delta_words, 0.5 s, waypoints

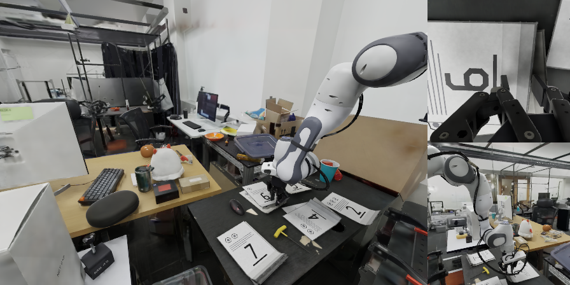R 308 589 703, -2 100 7, 38 7 -92, 35. Camera 615, 0 36 93, 100 0 0

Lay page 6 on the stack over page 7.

R left 1 down 4 away 3 tipaway 1 tipleft 1 close 35
